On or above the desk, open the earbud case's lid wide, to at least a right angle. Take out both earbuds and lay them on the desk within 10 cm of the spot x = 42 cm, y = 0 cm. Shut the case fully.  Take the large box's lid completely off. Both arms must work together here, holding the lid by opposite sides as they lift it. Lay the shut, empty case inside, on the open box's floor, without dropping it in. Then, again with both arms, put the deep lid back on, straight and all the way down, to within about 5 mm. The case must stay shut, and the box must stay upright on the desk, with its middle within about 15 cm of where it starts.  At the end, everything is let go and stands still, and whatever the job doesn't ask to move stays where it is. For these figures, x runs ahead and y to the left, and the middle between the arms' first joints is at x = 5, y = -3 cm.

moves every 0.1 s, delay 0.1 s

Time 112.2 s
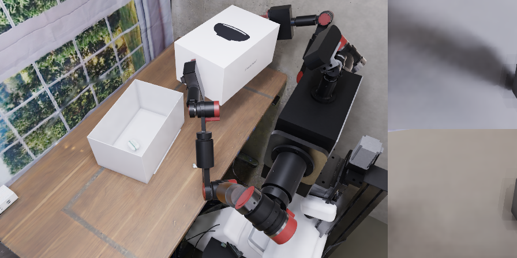C549 R564706585412533535527594478063e626749545 L498706509503521598474406521062e512742390

R486497487 L500499496500499499500
R483498486499498501500 L497499494500498499500
R481498485498497501500 L495499493
R481498484498497501500 L495499493500499499500
R482498485498497501500 L495499493499498499500
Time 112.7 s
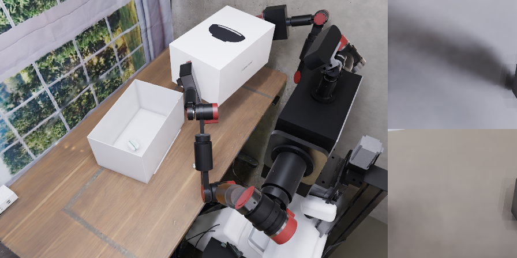C549 R558705583412533534527594479063e622749545 L493706506499522598474406521062e511742388

R482498485498497500500 L495499493499498499500
R487498487 L499500496
R487498487e488500495 L499500496500500499500
R484499486e487501494 L497499494500499499500
R482498485498497501500 L496499493500498500500
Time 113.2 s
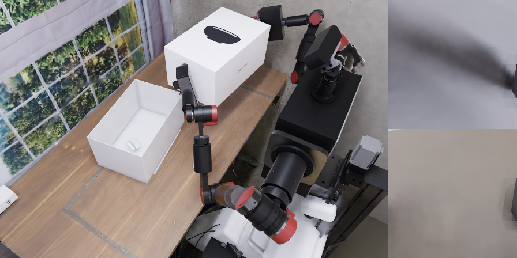C549 R553705581411534532528594479063e619748545 L489706502495523597473406521062e510743387

R483498485498497501500 L495499494
R483498485498497501500 L495499494500499499500
R482498486498497501500 L496499493500498499500
R487498488 L499500497
R488499487 L499499497500500499500
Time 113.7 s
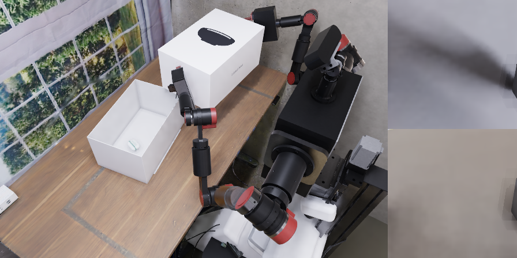C549 R546705577410534529529594480063e614748543 L484706497489524596472406520062e510744385

R485499486 L497499494500499499500
R483498486498497500500 L496499494500499499500
R483498486498497500500 L496499494500499499500
R484498485498498501500 L496500494499498499500
R483498485498497501500 L495499494
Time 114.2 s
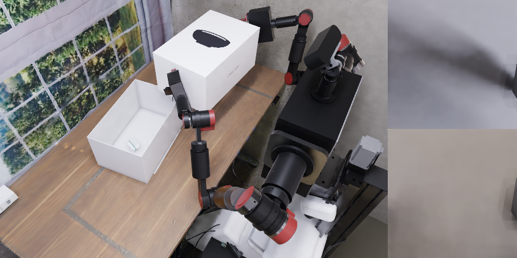C549 R541705575410534528530593480063e611748542 L480706494485525596471406520062e509744384

R488498488 L499499497500500499500
R489498488 L500499497500499499500
R486498488 L497499495
R484498486498497500500 L496499494500499499500
R484498486498497500500 L496499494500498499500
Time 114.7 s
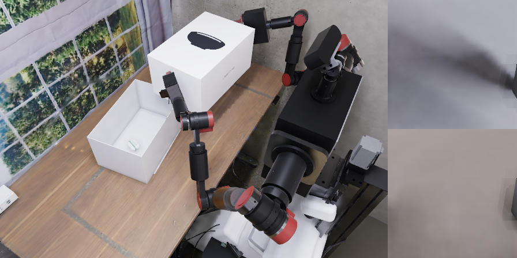C549 R534705571410535525531593480063e608747541 L475706489480526594470407520062e508745383

R484498487499498501500 L496499495500498499500
R484498486498497501500 L496499495
R489498488498497501500 L500499497500500499500
R489498488 L499499497500499499500
R486499488 L497499496
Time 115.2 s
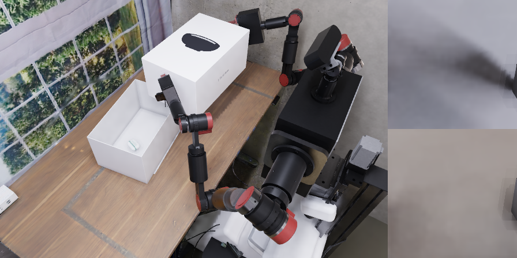C549 R528704569409535523531593481063e604746539 L470706486475527593470407519062e507745382

R484498486498497500500 L496499495500499499500
R484498486498497500500 L496499494500498499500
R485498487498498501500 L496499494500499499500
R485498486498497501500 L496499495500499499500
R489498489 L499499498
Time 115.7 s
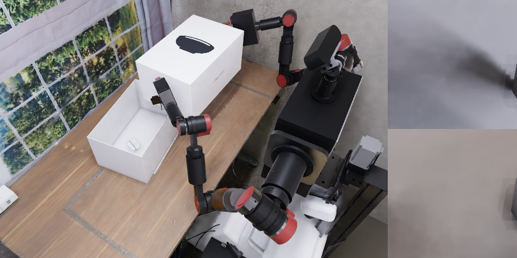C549 R522704566409536521532593481063e601746538 L466706482471528592469407519062e506745381

R489498489 L499499498500500499500
R487498487498498500500 L497499496500499499500
R485498486498497500500 L496499495500499499500
R485498487498497501500 L496499495500499499500
R485498487498498501500 L496499495500499499500
